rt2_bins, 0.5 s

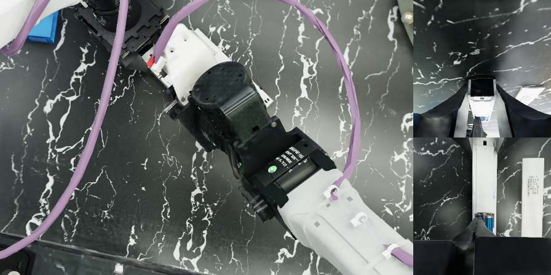R 280 39 40, 40 61 -69, 84 -55 1, 0. L 338 115 15, -7 -11 -99, 84 -55 0, 28. Camera 143 -9 767, 13 3 -99, 22 -98 0

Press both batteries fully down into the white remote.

0 133 135 140 134 123 128 144 126 126 128 126 130 128 205
